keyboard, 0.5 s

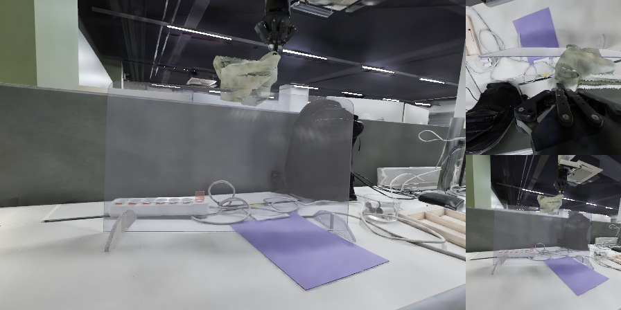R 113 -240 721, 0 100 -1, -99 0 -13, 1. Camera 282, 1 10 100, 100 -5 0

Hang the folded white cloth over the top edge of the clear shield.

> d4 f12 s35 l1 x1
